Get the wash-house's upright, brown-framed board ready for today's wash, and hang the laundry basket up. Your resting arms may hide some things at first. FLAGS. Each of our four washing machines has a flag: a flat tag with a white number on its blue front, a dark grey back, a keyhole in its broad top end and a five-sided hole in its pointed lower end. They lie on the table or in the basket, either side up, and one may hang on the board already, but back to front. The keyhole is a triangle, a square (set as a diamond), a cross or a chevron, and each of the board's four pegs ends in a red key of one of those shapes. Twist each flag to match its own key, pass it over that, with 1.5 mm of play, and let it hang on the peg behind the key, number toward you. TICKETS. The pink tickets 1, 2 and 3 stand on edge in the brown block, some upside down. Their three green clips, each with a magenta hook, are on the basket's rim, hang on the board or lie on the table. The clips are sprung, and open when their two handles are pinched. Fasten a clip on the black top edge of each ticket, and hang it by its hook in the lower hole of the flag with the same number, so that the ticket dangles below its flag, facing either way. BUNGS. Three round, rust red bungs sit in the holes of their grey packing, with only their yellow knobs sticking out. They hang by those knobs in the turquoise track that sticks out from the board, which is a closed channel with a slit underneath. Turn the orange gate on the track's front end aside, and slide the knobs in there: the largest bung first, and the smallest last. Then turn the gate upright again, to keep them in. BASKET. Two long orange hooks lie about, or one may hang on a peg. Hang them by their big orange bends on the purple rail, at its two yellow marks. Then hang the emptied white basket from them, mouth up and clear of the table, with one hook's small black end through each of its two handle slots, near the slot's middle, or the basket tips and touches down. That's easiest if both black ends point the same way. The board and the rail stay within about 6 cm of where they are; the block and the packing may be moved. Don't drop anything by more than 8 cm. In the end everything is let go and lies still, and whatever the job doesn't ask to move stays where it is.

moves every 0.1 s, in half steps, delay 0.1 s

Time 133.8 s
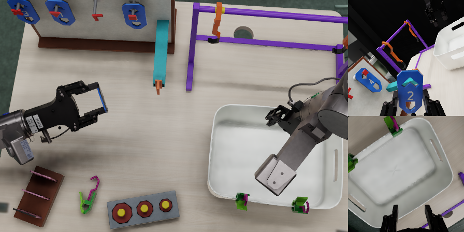C573 R553701306489599510424485563049e623609254 L467699323594501535527560425043e385643247

hold
R509502485494504504500 L502488508495490486490
R518502471488512509500 L505478514492480474490
R524502465485516511500 L508480508490478473490
R520502465485514511500 L506480508488476473490
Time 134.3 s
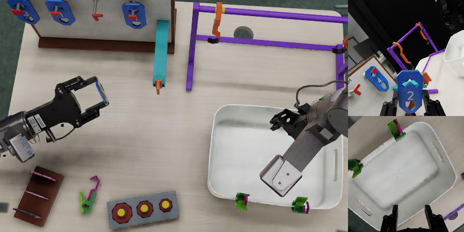C573 R555701302486599505428486568049e625609251 L467696326589492544541554427043e386645246

R522504469487516511500 L506478508488476473490
R524504469487516511500 L506478508490478471490
R522504467487516511500 L507478510490478471490
R522504467487516511500 L507478512488478471490
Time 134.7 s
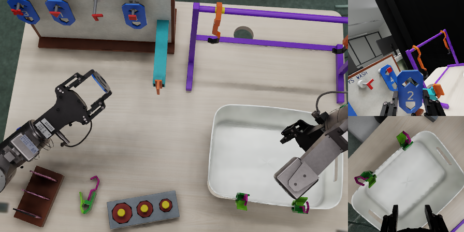C573 R559701295478597497437488576049e628609244 L468691329577478560564538433043e388649242

R520504467487518511500 L507480512486478471490
R520504469487518511500 L505480512488478473490e518528471
R520504469489516511500 L505480510488478473490e520530469
R520506471489518511500 L501480512486478471490
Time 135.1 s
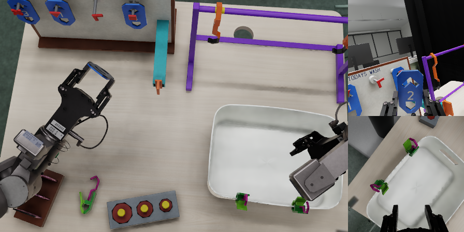C573 R563702289469595491447490584049e630609236 L468686332560470574580517442043e391654238

R518506471489518513500 L503482512486480469490
R518506471489518513500 L503482514488480469490
R518506471489518513500 L505484514486480471490
R516506471489518513500 L503486516484482471490
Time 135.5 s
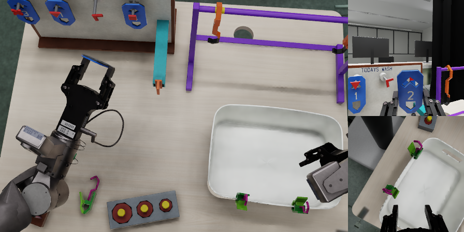C573 R566703283460591488459493591049e631609229 L468683336540467586589494456043e395659235

R514506473491518511500 L503486516486484469490e529528478
R515506475491520511500 L503488516486484469490e533530478
R511506475491520513500 L501492516484484469490
R513508477491520513500 L501494518484486469490
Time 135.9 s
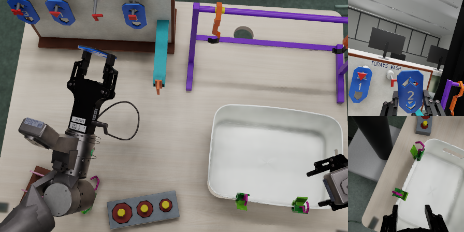C573 R568703278450586488471497596049e632609222 L468681339522471593590469469043e400664232

R511508479493518512500 L503496520482488467490
R509508481493520510500 L505498522482490467490
R505508482493520510500 L505498522484492467490e528518494
R505508484493520512500 L505502524484494467490e526516492
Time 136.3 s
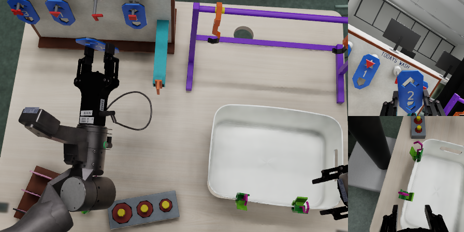C573 R570704275442581491485500599049e632608217 L468682343507481598582445483043e405667232

R503508486495520512500 L505510522482498467490
R501510488495520510500 L507512524482500467490
R497510490495520510500 L508512526484504469490
R496510494497518510500 L509512523488506473490
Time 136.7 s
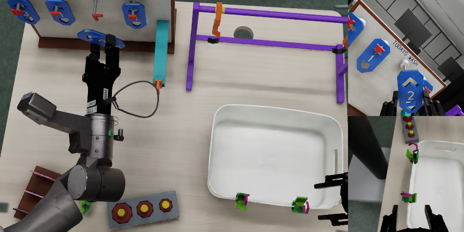C573 R570706273434575497499503600049e632608213 L469685348503494600566425494043e408669232

R498508494496512506500 L503508518493504482490e506504498
R500504494498506502500 L501502518498502494490e510506499
L499502516
L499500516
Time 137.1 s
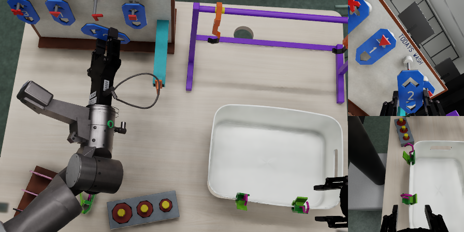C573 R569707272432573501506504600049e632607212 L470687352505499600557418496043e409669233

L499498516
L501498516
L501498516
L501496516
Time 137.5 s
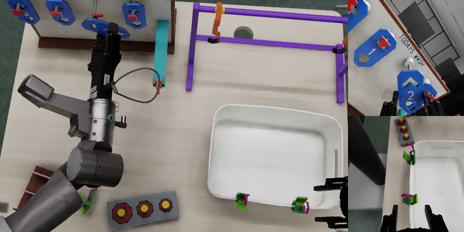C573 R569707272432573501506504600049e632607212 L470687355505499600557418496043e410670235

L499498510
L500498504
hold
hold
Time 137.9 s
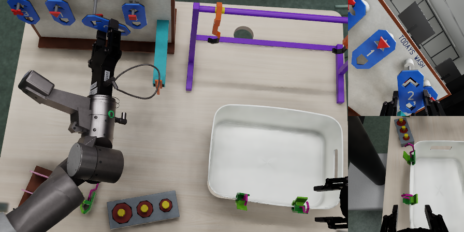C573 R569707272432573501506504600049e632607212 L470687356505499600557418496043e411670236

hold
L500498504
L500500506
L500500506
L500500506
L500500508
L501500510
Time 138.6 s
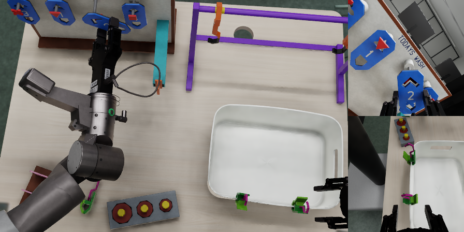C573 R569707272431573501506504600050e632607212 L470687357505499600558418496043e411670237

L501498512
L501498512
L500498506
L498500502
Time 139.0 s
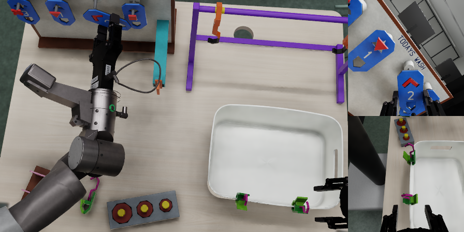C573 R569707272432573501506504600050e632607212 L470687359505499600558418496043e412670238

L498500502
hold
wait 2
L500498508
L501498514
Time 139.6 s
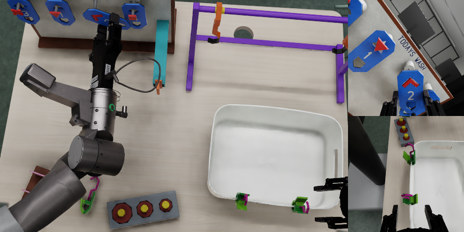C573 R569707272431573501506504600050e632607212 L470687360505499600558418496043e412670238

L497500510501500516490
L492504504502500532490
L492508502500500536490
L492508500500500536490
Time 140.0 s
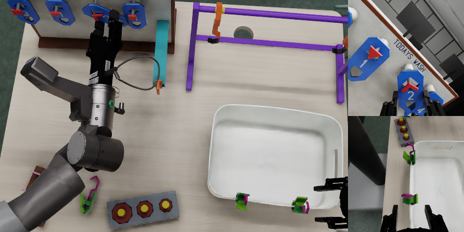C573 R569707272431573501506504600050e632607212 L469687361505498600569428496043e411669240

L490506501502500538490
L490508501502500538490
L490508503502500536490e494496500
L488508503500500536490e496498498
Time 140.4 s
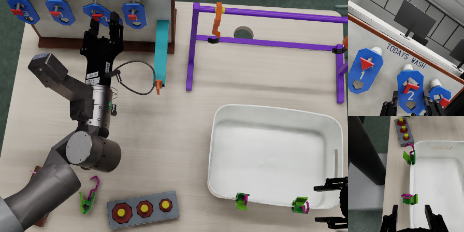C573 R569707272431573501506504600050e632607212 L468688362506498600586449494043e409668242

L486508501500498536490
L486506501502498538490
L486506503502500538490
L486508503502500536490
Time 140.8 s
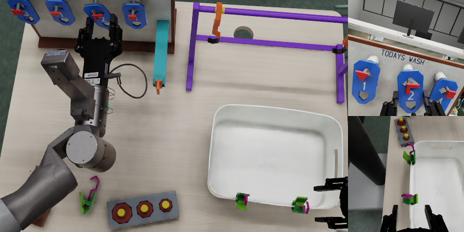C573 R569707272431573501506504600050e632607212 L466689362506499600596474494043e408667243

L488506503502500536490
L488506501502498538490
L494504504501500522490
L499504510
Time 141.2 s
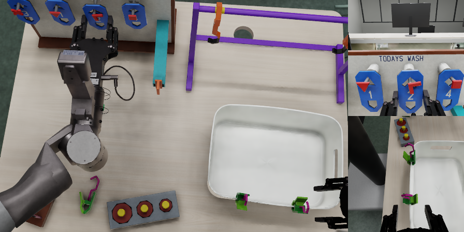C573 R569707272431573501506504600050e632607212 L464690362506499600600499494044e406665245

L499502512
L501502512e510506499
L502500508500500500514e510506497
L500502502500498500511
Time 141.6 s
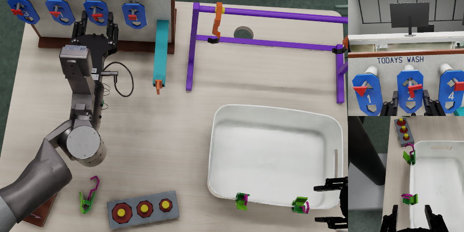C573 R569707272431573501506504600050e632607212 L464690365507499600600500493045e407665245

L500502498500500500508
hold
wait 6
L499500482
L498500466
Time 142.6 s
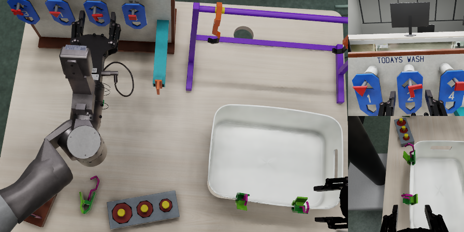C573 R569707272431573501506504600050e632607212 L464690364506498600600500494054e407666245

L497504456
L499504454
L495510444496506502510
L490514432494514504510
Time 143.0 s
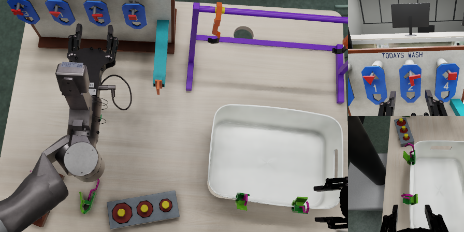C573 R569707272431573501506504600050e632607212 L463690356507499600600500493055e403664240

L482518429494514502507
L480520429494510500500e461474452
L478522431494506500500e469476452
L472522432496504500500
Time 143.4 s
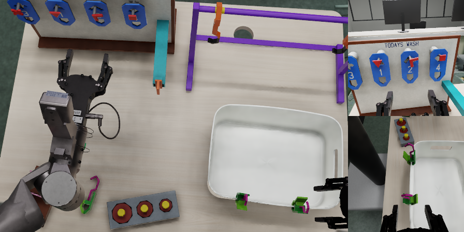C573 R569707272431573501506504600050e632607212 L460693342515502599599501485064e394658232

L470522434496504500500
L472524434494504500500
L474524433494504500500
L474524433494504500500
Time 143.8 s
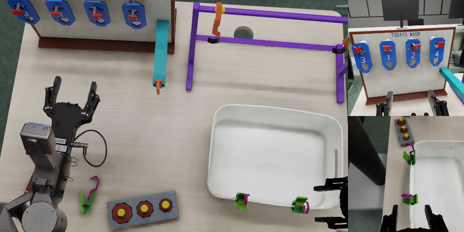C573 R569707272431573501506504600050e632607212 L454697329517504598598500483064e388652225

L472526434494504500500
L472526432496504500500
L472526432496504502500e484472471
L470530434494504502500
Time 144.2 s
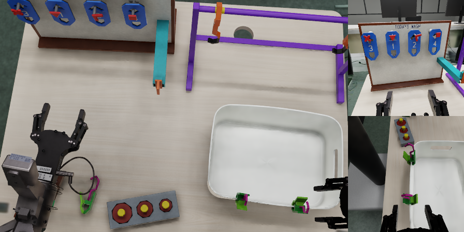C573 R569707272431573501506504600050e632607212 L448701316520506598598499480064e384646221

L468528436494502502500
L466528436494502502500
L470530434494502502500
L468530434494502502500
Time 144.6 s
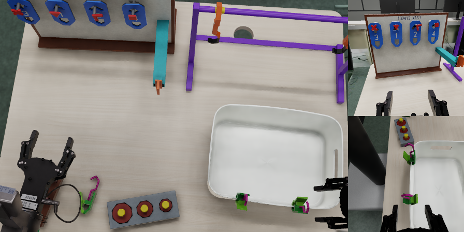C573 R569707272431573501506504600050e632607212 L442705304522509597598499478064e381641217

L470530434494504502500
L468532434494504504500
L468532434492502504500
L468532436492502504500
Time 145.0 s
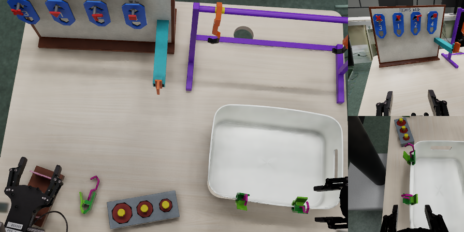C573 R569707272431573501506504600050e632607212 L436710291524512596597500476064e380637214

L470532436494504504500e502492472
L468534436494504504500e504494470
L466536438494502504500
L468536440494504504500
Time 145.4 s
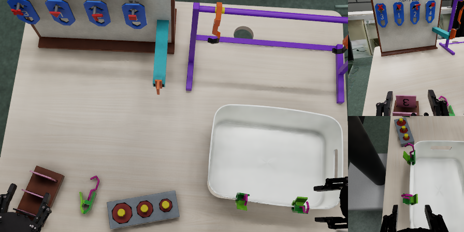C573 R569707272431573501506504600050e632607212 L430716279526516595596501474064e380635210

L480522463
L482522467494502502500
L484524465494502502500
L484526461494504502500
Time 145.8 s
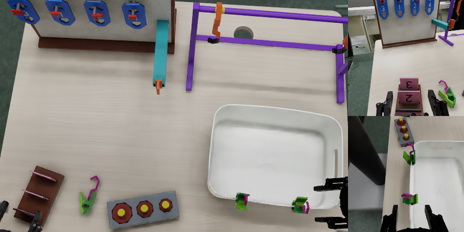C573 R569707272431573501506504600050e632607212 L425721271527519594596502472064e380635208

L491516477
L493518484496504500500
L495520484
L493518486496502500500e504504492
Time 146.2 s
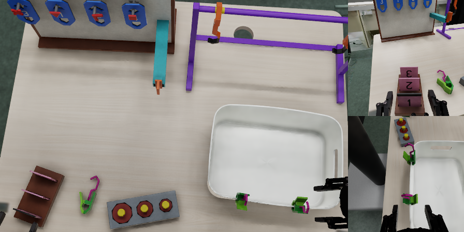C573 R569707272431573501506504600050e632607212 L423724267529522593595501470064e381636207

L497514488496504500500
L494512492
L494512492496502500500
L496512492
